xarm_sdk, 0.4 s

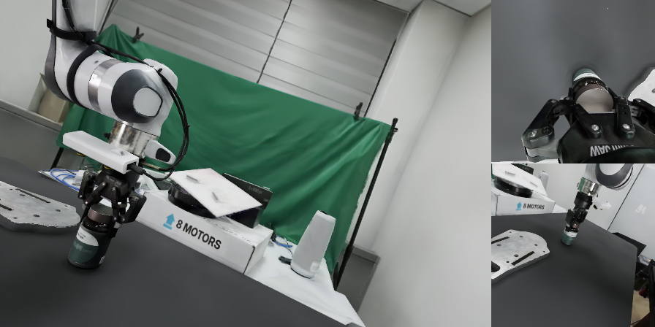R 587 -24 81, 0 0 -100, 4 100 0, 63. Camera 82 -362 327, 98 21 -2, 20 -90 38
arm.set_servo_cartesian([587.3, -23.5, 81.5, 179.8, 0.2, 177.6])
arm.set_gripper_position(608)

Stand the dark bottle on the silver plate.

arm.set_servo_cartesian([585.2, -23.2, 90.1, 179.7, 0.0, 177.6])
arm.set_gripper_position(230)
